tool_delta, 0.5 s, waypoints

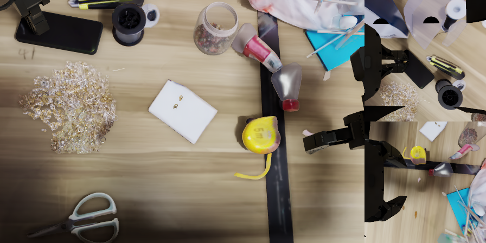R 410 791 151, 0 100 -2, 99 1 13, 100. L -172 836 390, 0 100 1, 60 1 -80, 8. Camera 861, 14 96 23, 99 -14 0

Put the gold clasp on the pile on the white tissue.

R500500500500500500499 L500500500500500500496
